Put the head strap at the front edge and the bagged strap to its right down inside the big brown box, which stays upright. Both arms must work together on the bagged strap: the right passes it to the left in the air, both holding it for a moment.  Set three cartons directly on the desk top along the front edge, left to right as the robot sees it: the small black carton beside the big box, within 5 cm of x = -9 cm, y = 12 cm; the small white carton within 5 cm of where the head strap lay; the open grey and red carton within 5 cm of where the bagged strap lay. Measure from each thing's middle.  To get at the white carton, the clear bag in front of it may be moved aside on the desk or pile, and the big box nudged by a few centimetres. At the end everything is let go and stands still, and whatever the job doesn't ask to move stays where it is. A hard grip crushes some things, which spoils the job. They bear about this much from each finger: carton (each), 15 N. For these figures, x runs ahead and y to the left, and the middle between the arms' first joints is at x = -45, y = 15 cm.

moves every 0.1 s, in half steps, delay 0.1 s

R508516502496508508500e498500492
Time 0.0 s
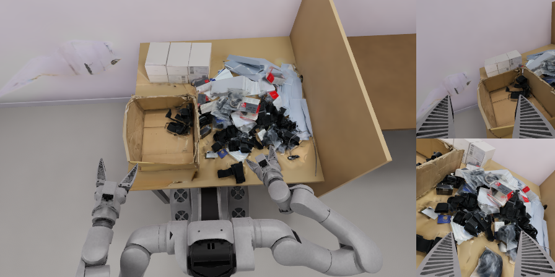C566 R556778351492565576586466538119e621744244 L411725324491536593594533497119e421739183

R530562503483526525500e493502468
R566622499468548541500e489500441
R601666481462562542500e485492425
R616670459466564533500e483486425
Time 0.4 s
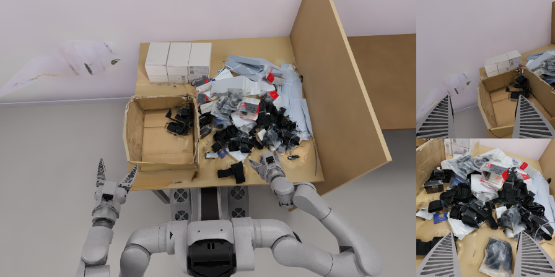C566 R566797351495575566599492515119e620743238 L411725324491536593594533497119e421739183

R592626456477546519500e488486445
R545560474488520507500e495492476
R512518491496504502500
R500504496
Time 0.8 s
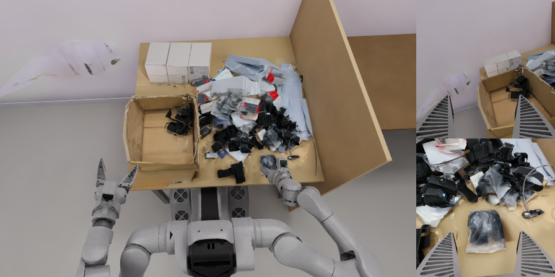C566 R578812347501582558600501496119e618742230 L411725324491536593594533497119e421739183

R498502496
hold
hold
R500512504
R499522512
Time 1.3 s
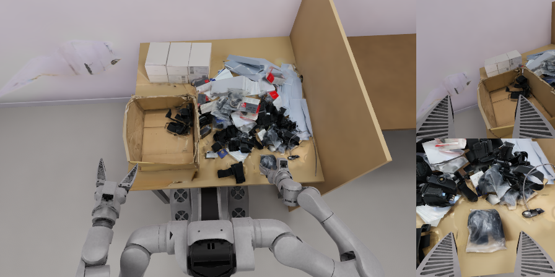C566 R577814346501582557600501496119e618742230 L411725324491536593594533497119e421739183

R501520518
R501516522502502498496
R501518524e513490527
R503518526e513488527
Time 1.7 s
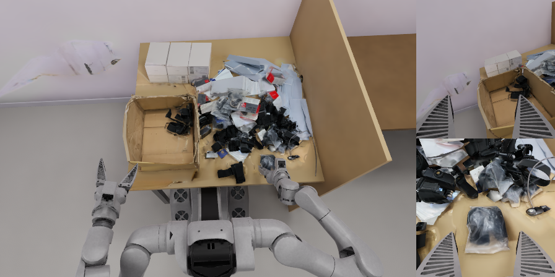C566 R577818349502582557600501496115e619742233 L411725324491536593594533497119e421739183

R501524520
R501524518
R503520522
R503518524
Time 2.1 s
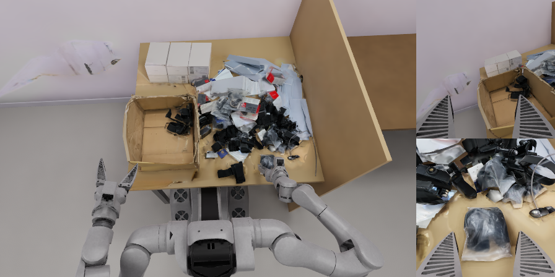C566 R577824352502582557600500496115e621741238 L411725324491536593594533497119e421739183

R501518526
R501518528
R503514526
R503504520502500500493
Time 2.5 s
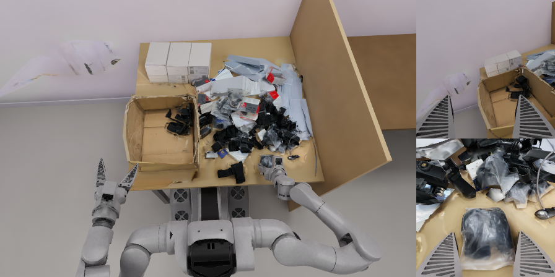C566 R577829355502582557600500496115e622741241 L411725324491536593594533497119e421739183

R501498512502500500493
R500496506502500500486
R500496506502500500486
R500496504500500500486
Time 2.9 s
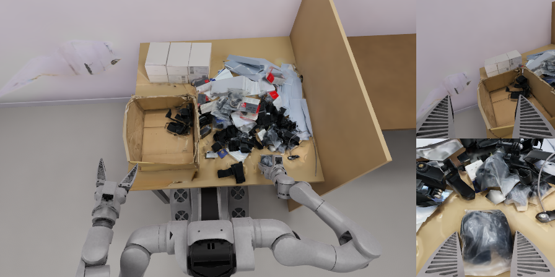C566 R578829356502582557600500496095e622741243 L411725324491536593594533497119e421739183

R500498504500500500486
R500498504500500502486
R502498502500502500493
R502498500500502500493
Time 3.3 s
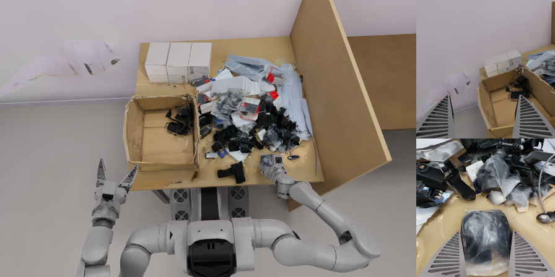C566 R578829356502582557600500496092e622741243 L411725324491536593594533497119e421739183

R498500500500500500493
hold
R498484496
R498468492
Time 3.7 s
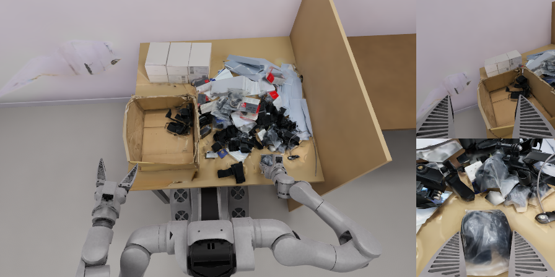C566 R577827357502582558600501496092e622741242 L411725324491536593594533497119e421739183

R501444478
R499428470
R486414465498492500490
R474404465498486500490
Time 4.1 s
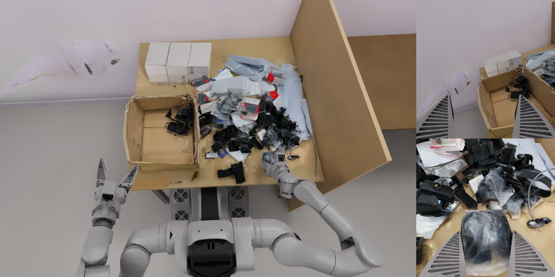C566 R576811354500581559600501498092e622740240 L411725324491536593594533497119e421739183

R467416468498482500490
R463428474498480498490e514466511
R469452483498482498490e513464515
R471478483496486500490
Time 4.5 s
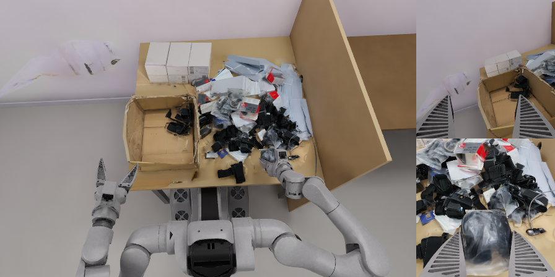C566 R570794351494581558600501510092e623736240 L411725324491536593594533497119e421739183

R485492487496492500490
R494500494
R500504496
R502504496
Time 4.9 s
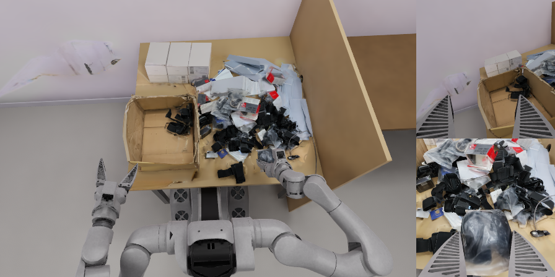C566 R568793349491582557599501513092e624734241 L411725324491536593594533497119e421739183

R502504496
R502504498
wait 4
R498500504e500502500
R489498514504500504490e498508502
R479492529508500510490e496518502
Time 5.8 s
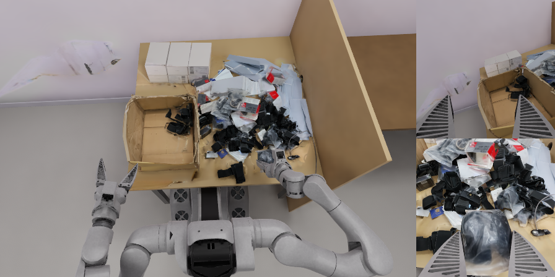C566 R567794349491582557599502514092e623735242 L411725324491536593594533497119e421739183

R470484549511500517490e494528506
R461476564515498521490e491536512
R452468580519496525490e489542518
R442458589523494529490e487548523
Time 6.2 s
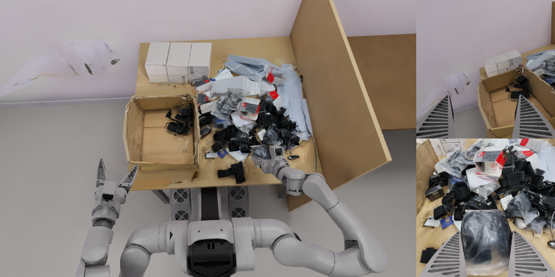C566 R559793358478576562597514517092e622741244 L411725324491536593594533497119e421739183

R434446597525490531490e485552531
R425434599527486531490e482554541
R419420600531484531490e480556549
R410410596533480530490e477554555
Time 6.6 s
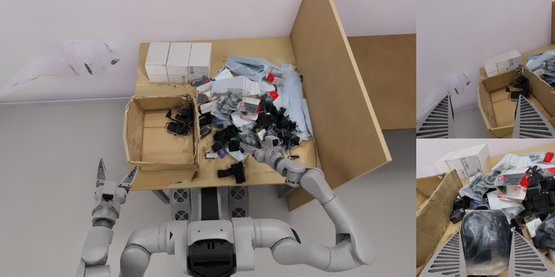C566 R543786374456559568590532531092e618751250 L411725324491536593594533497119e421739183

R402404588533476528490e477550565
R396396577535470526490e475546575
R393392563535466524490e474540579
R390394545535464520490e472532585
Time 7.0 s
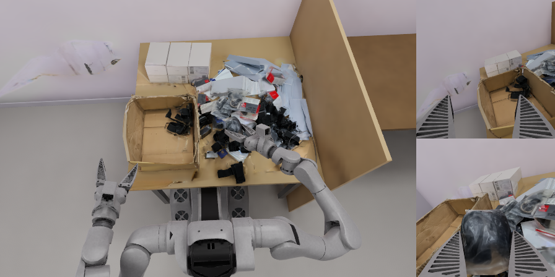C566 R522773386432536564573539556092e614760263 L411725324491536593594533497119e421739183

R387400529535460516490e474524587
R387410509534456512490e474514591
R394418493532456505490e474506591
R403432480532456499490e476498589
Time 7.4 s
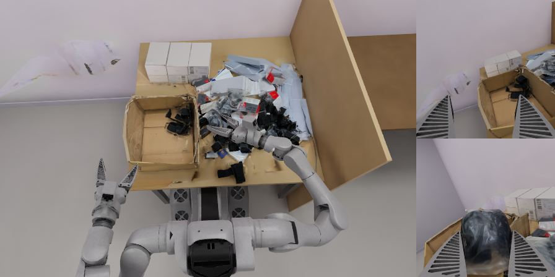C566 R499762386413519545549530582092e608764278 L411725324491536593594533497119e421739183

R411448468530456497490e476490585
R424462461526456493490e478484579
R438476457524458491490e481480575
R454484460523462489490e483476565
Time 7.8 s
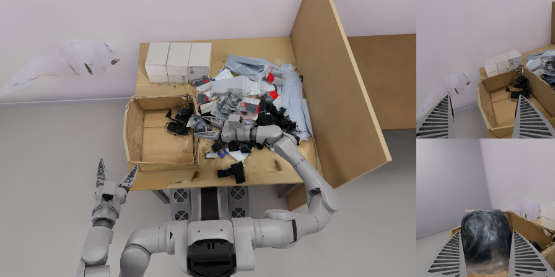C566 R483759376403519517520515597092e604763292 L411725324491536593594533497119e421739183

R468494462521466487490e485476555
R477498467517472489490e488476547
R483500473512478491490e492480538
R491500484510484492490e493484528
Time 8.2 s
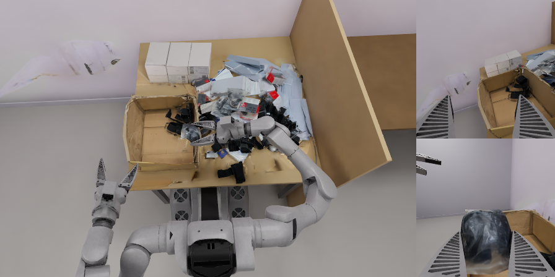C566 R478762369404527499500505600092e602759301 L411725324491536593594533497119e421739183

R494496492508490496490e495488520
R496492500504496498490e498494510
R498492502
R500494502
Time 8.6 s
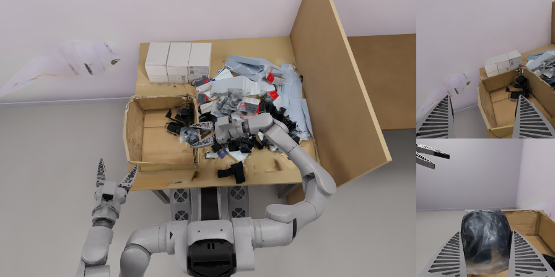C566 R478762368404529496496503600092e601757304 L411725324491536593594533497119e421739183

R500496502
R500496502
R500494502
R500494502
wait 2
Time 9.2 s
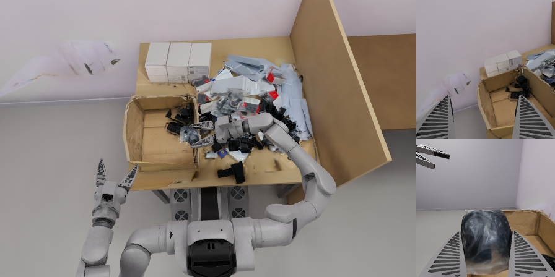C566 R478762368404529496496502600092e601757304 L411725324491536593594533497119e420739183

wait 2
L502498502e498500500
L506494506502502496500e496502504
L513488513506504492500e490508506
L517480519510506490500e485514511
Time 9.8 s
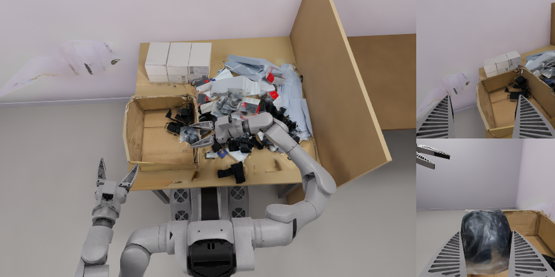C566 R478761368404529496496502600092e601757304 L412725325492535593595531496119e419739183

L523472525513508489500e479514515
L525464531515510485500e471512517
L529460533515510481500e467514521
L528456535517510477500e465520526
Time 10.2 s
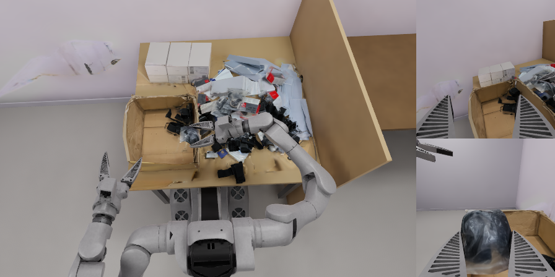C566 R478761368404529496496502600091e601757304 L417720331502527596598520493119e414742187

L532454538517512475500e463524530
L532452539517512473500e460526534
L532452539515512469500e458526540
L530454541516510467500e458528544
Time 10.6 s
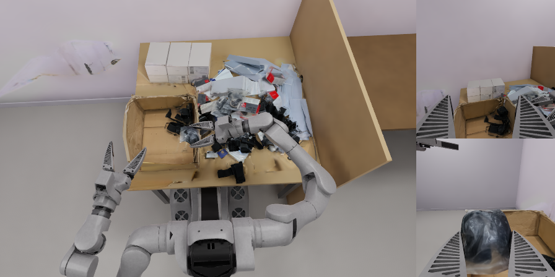C566 R478761368404529496496502600091e601757304 L424712339514516598599501485119e406746193

L528458543512510464500e460530548
L528466543508510462500e458528552
L528474547506510462500e459528556
L530484549502510462500e461528560
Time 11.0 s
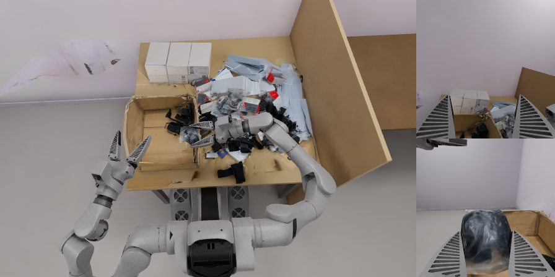C566 R478761368404529496496502600091e601757304 L430707348524506597594476478119e398752203

L532496549496510462500e463524564
L536508552492510464500e465522566
L542520552488510465500e467520567
L548532550483510467500e471518569
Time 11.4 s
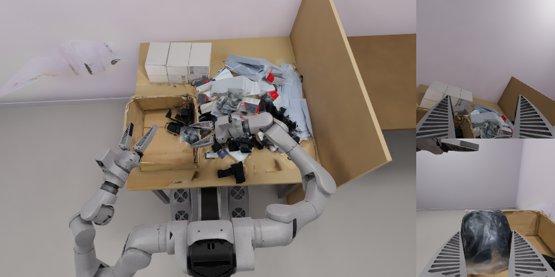C566 R478761368404529496496502600091e601757304 L438711359533505594583450474119e391756216

L552544548479510469500e475518569
L556556545475512473500e477514567
L562564539473512477500e479512565
L565572531471510481500e483510561
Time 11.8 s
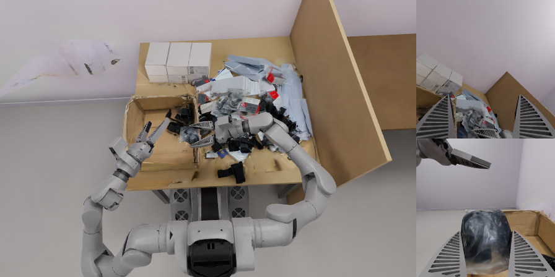C566 R478761368404529496496502600091e601757304 L451724368542515589569430479119e386760229

L567576523471510485500e487510557
L565578515470510489500e490508554
L564578507472508493500e492506550
L560578499472508495500e494504544
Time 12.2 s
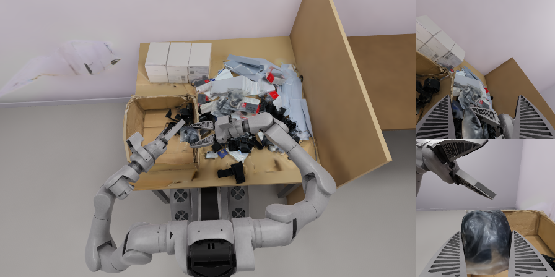C566 R478761368404529496496502600091e601757304 L465741371551530581561421491119e384761240

L554572494474508495500e494502540
L546566492476508497500e496502534
L539558490480506499500e497502530
L529544489484504499500e499500522
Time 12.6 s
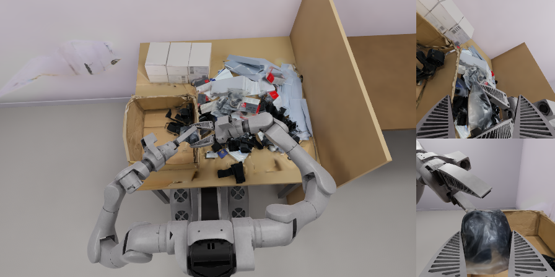C566 R478761368404529496496502600091e601757304 L475756369556542572559419501119e384762247

L520532491488504499500e499500516
L512518495494502500500e499500512
L504506500e500500506
hold
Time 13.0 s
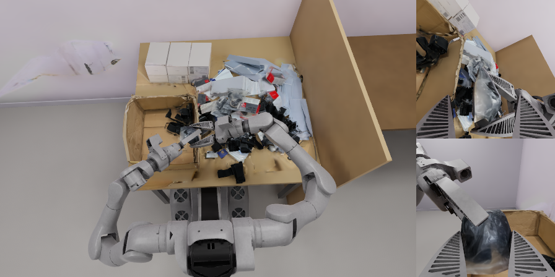C566 R478761368404529496496502600091e601757304 L478760367557545568559419504119e383762249

hold
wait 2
L498502502500500502492
L500500500500500502492
L500500500500500500484
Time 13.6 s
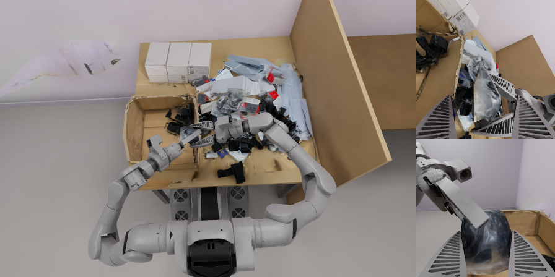C566 R478761368404529496496502600091e601757304 L478760367557546568560420505110e383762249

L500500500500500500484
L500500500500500500484
L500500500500500500484
L500500498500500500484
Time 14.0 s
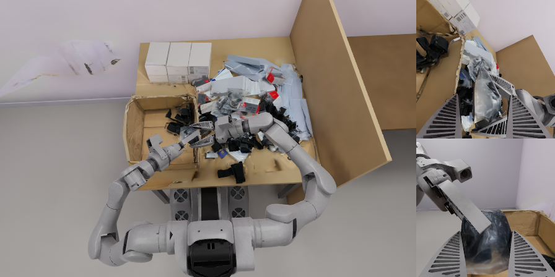C566 R478761368404529496496502600091e601757304 L478760367557546568559420505082e383762249

L500500498500500500484
L500500500500500500484
L500500500500500500484
L502500500500500500484
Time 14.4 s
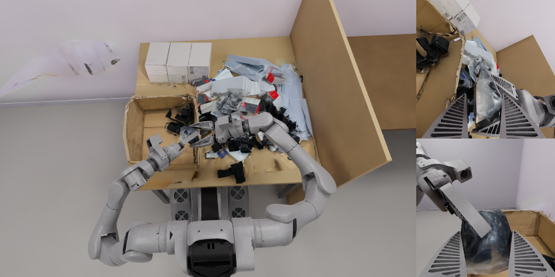C566 R478761368404529496496502600091e601757304 L478760367557546568560420505057e383762249

L502500500500500500484
L500500500500500500484
L500502500500500500484
L500502500500500500492
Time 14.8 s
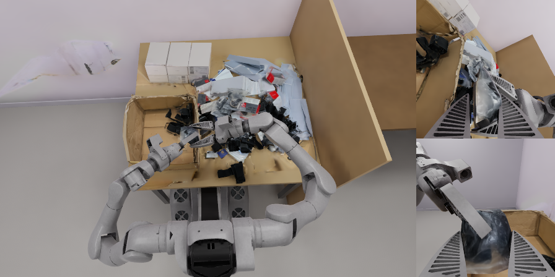C566 R478761368404529496496502600091e601757304 L478760367557546568559420504052e383762249

L498500500500500500492
L498502500500500500492
hold
hold
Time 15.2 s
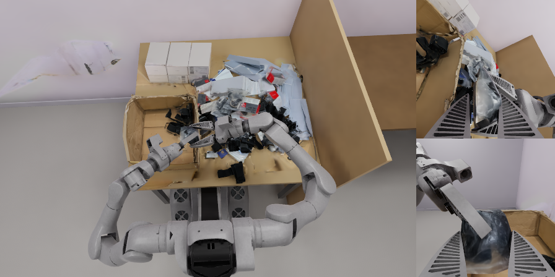C566 R478761368404529496496502600091e601757304 L478760367557546568559419504052e383762249

hold
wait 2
R500502500500500500526
R498502500502500500526
R510494500502500502518
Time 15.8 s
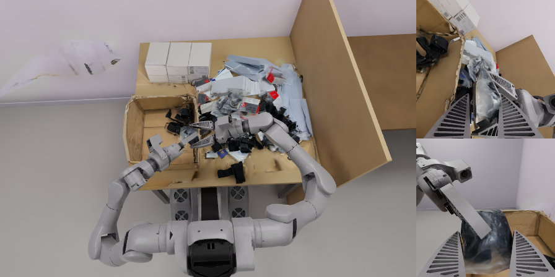C566 R478761368404529496496502600112e602757304 L478760367557546568559420504052e383762249

R520488499
R538476498
R552466498
R564454497498500498493
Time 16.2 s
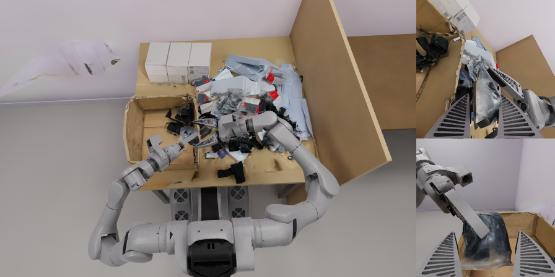C566 R484756368404528496496501600114e605754303 L478760367557546568559420504052e383762249

R572448493498500498493
R564452491498500498486
R552456490498500500486
R536470492498500500486
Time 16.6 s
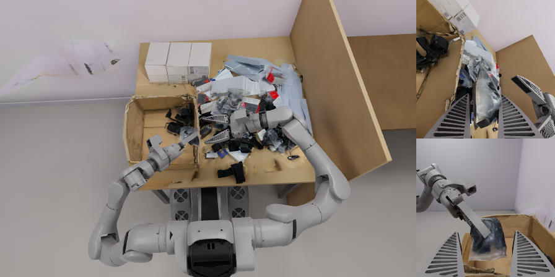C566 R496745367404528496496501600094e611747300 L478760367557546568559420504052e383762249

R526482493498500498486
R512494495498500498486
R504498496500500500490
R500498496
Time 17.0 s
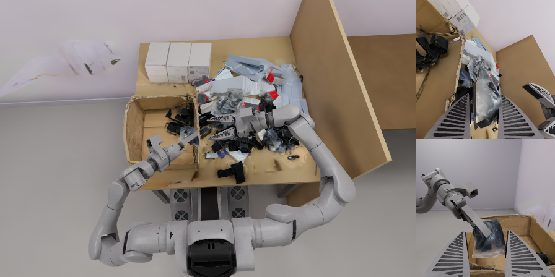C566 R499743367404529497497501600073e613745299 L478760367557546568559420504052e383762249

R500500496
hold
L502498500500500500484
L502498500500500500492
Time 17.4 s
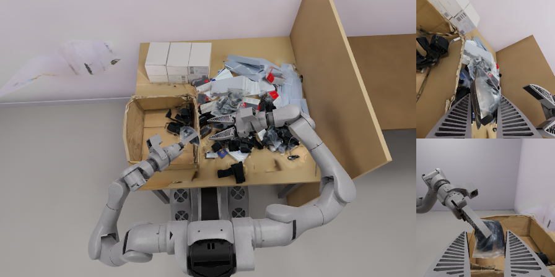C566 R499743367404529496497501600072e613745299 L478760367557546568559420505044e383762249

L502498500500500500484
L502500500500500500484
L500500500500500500492
L500500500500500500492
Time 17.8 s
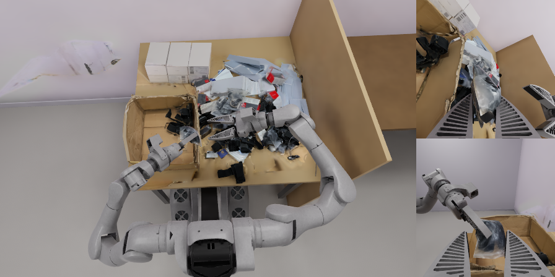C566 R499743366404529496497501600072e613745299 L478760367557546568559420505041e383762249

L500500500500500500492
L500500504498500498490e498498504
L499502514496496494490e496496508
L499506528491492488490e495494514
